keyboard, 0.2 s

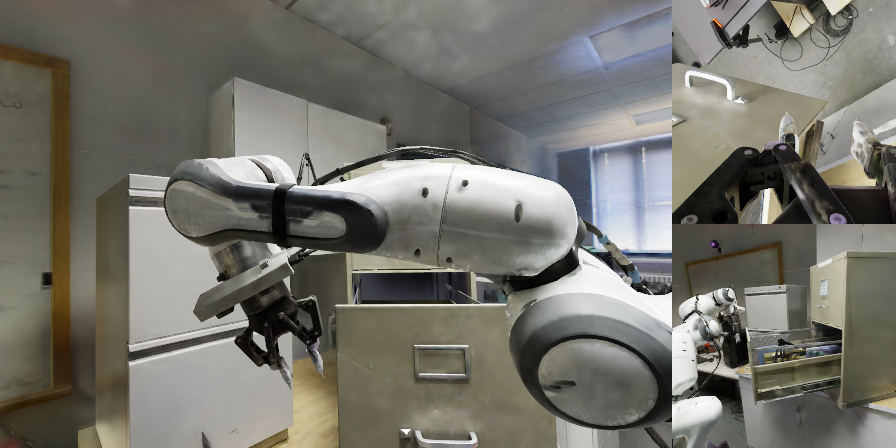R -54 218 517, 44 90 5, -90 44 3, 48. Camera 552, 0 -3 100, 100 3 0

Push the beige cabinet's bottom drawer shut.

> d26 r28 s8 i4 e4 l2 x1
